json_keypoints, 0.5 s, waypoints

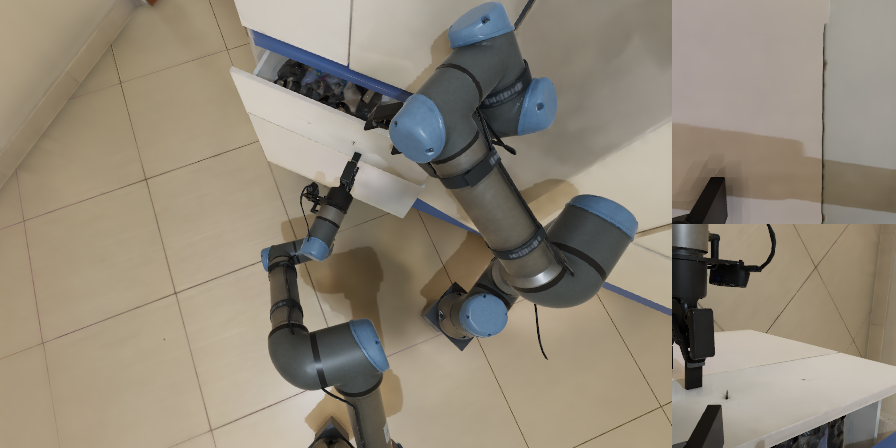R 482 -337 612, 63 30 -72, 65 32 69, 88. L 564 -383 322, 35 -94 0, -1 0 100, 88. Camera 293 -14 1269, 18 -19 -97, -71 -70 0
{"right": {"points": [407.1, -373.8, 698.6, 447.3, -354.4, 574.9, 516.9, -320.5, 649.7]}, "left": {"points": [522.4, -270.3, 321.8, 563.5, -383.1, 375.7, 564.2, -382.8, 268.1]}}

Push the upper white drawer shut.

{"right": {"points": [407.6, -374.5, 698.1, 447.8, -355.1, 574.4, 517.4, -321.2, 649.1]}, "left": {"points": [533.1, -302.1, 322.6, 574.3, -415.1, 375.6, 574.0, -414.6, 268.3]}}
